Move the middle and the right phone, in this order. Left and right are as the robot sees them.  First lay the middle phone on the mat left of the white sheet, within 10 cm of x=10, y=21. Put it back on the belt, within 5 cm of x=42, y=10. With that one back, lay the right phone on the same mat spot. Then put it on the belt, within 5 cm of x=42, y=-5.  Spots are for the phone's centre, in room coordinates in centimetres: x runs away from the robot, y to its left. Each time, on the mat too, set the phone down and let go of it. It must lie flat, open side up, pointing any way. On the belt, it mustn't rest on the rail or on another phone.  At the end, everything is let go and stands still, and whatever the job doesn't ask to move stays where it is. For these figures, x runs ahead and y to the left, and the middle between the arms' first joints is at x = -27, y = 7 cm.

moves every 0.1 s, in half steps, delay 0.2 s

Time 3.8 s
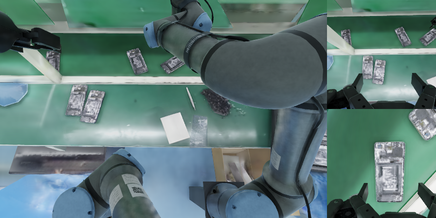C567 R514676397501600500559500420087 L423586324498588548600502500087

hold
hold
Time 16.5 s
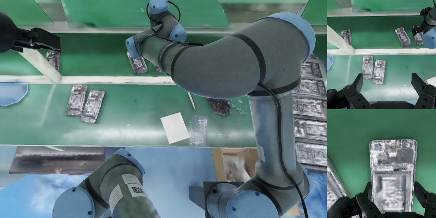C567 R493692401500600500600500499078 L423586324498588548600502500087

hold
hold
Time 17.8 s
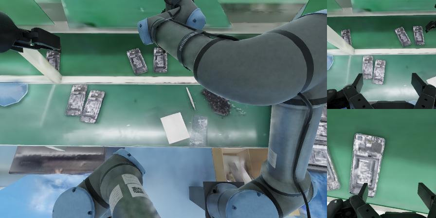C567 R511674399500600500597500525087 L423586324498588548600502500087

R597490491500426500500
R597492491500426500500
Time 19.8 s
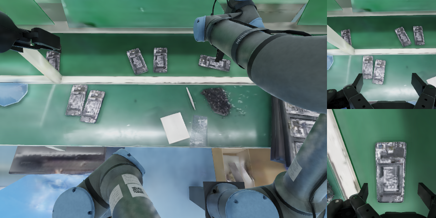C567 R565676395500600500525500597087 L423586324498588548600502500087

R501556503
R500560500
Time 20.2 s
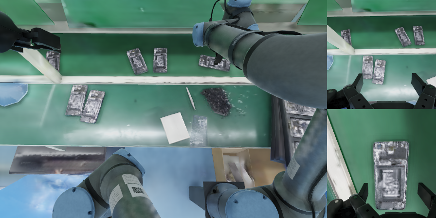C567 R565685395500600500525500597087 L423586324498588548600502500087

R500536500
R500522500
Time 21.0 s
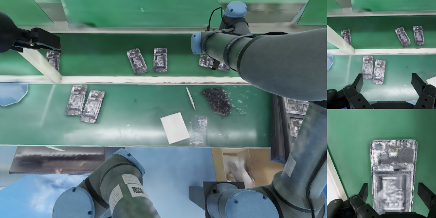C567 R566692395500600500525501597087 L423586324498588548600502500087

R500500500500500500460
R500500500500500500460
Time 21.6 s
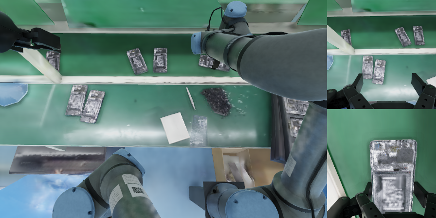C567 R566692395500600500525500597075 L423586324498588548600502500087

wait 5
R500490500
R500478500
R490450493
R481430490
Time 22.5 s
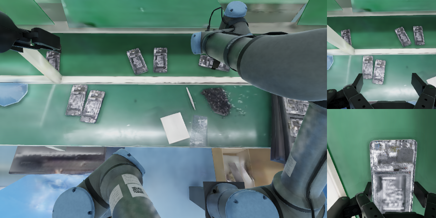C567 R566692395500600499525501597075 L423586324498588548600502500087

R444426463502508501490
R416438441502512501490
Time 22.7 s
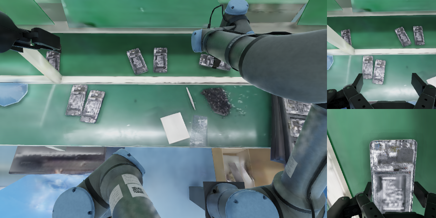C567 R565687394500600499525501597075 L423586324498588548600502500087

R386454419500526500490
R380462419500534500490
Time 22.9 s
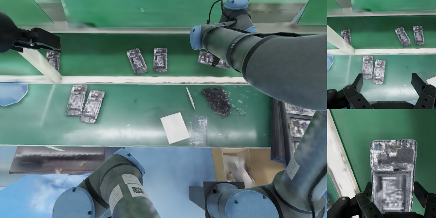C567 R558680389500600499529501596075 L423586324498588548600502500087

R375472415500550500490
R376476413502554501490
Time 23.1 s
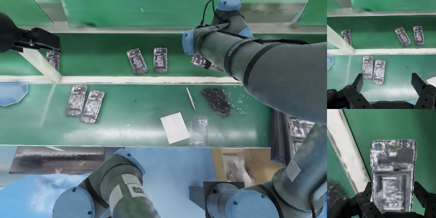C567 R550677384500600499535501594075 L423586324498588548600502500087

R374482412502564501490
R372488411502566501490
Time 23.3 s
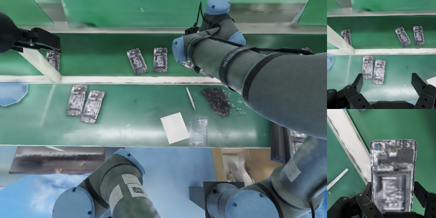C567 R539675376500600499549501587075 L423586324498588548600502500087

R372492411500570500490
R372494411500570500490
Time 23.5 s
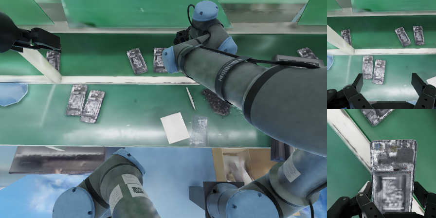C567 R525674366500600500570500572075 L423586324498588548600502500087

R374498412500570500490
R374502412502568501490
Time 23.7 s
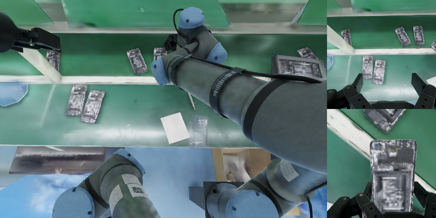C567 R514673358500600499584500555075 L423586324498588548600502500087

R374508412502562501490
R376510413500556500490
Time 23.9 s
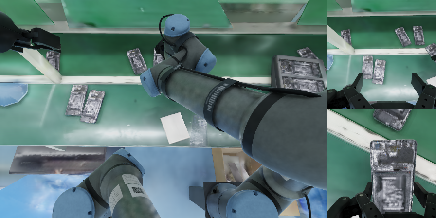C567 R505674352500600499592500540075 L423586324498588548600502500087

R376518413500546500490
R378522414500538500490
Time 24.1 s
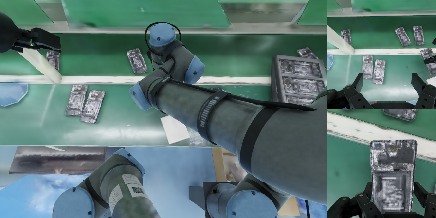C567 R494674344500600500598500522075 L423586324498588548600502500087

R393532424500522500490
R410534436500514500490
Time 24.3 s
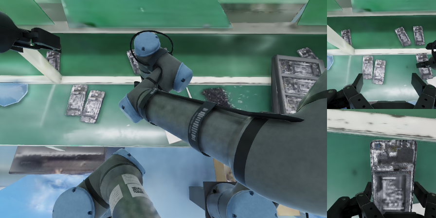C567 R483676336500600500600500508075 L423586324498588548600502500087

R437538454
R452538465
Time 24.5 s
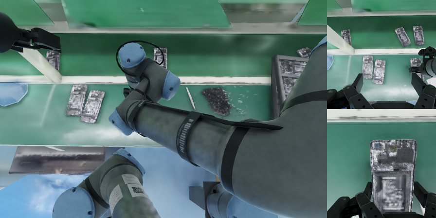C567 R472680328500600500600500500075 L423586324498588548600502500087

R475538483
R485536489
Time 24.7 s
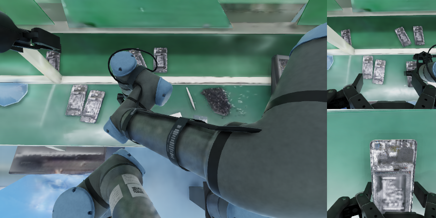C567 R468682325500600500600500499075 L423586324498588548600502500087

R495526496
R497518497
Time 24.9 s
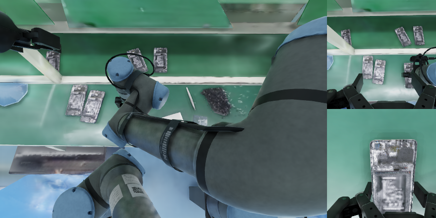C567 R466686324500600500600500499075 L423586324498588548600502500087

R500508500
R500504500
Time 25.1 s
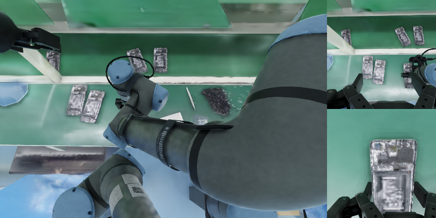C567 R466688323500600500600500499075 L423586324498588548600502500087

hold
hold
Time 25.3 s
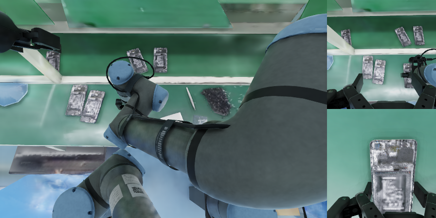C567 R466689323500600500600500499075 L423586324498588548600502500087

R498500499500498500514
R498498499500498500512
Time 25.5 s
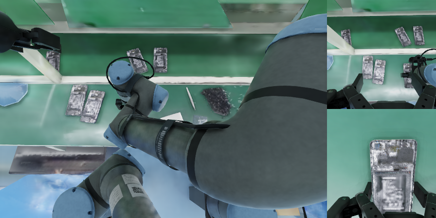C567 R466689323500600500600500499075 L423586324498588548600502500087

R500490500500500500512
R500482500500500500509
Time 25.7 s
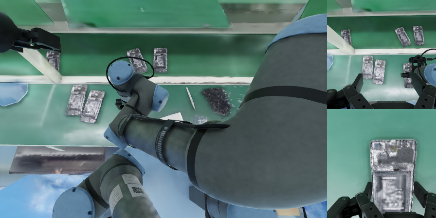C567 R466689323500600500600500500078 L423586324498588548600502500087

R497462501
R497450501
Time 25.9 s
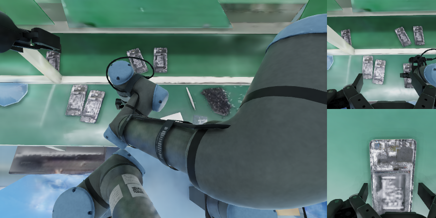C567 R466688323500600500600500499087 L423586324498588548600502500087

R497452501
R499464502
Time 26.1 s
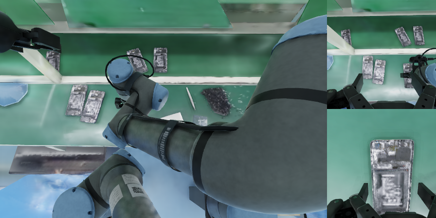C567 R466685323500600500600500499087 L423586324498588548600502500087

R497482501
R497490501
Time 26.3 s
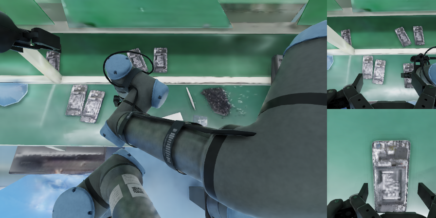C567 R466681323500600500600500499087 L423586324498588548600502500087

hold
hold
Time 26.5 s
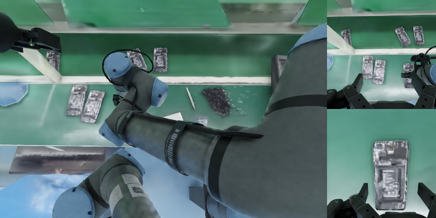C567 R466680323500600500600500499087 L423586324498588548600502500087

R500506500
R499516502
R500532500
R502544501
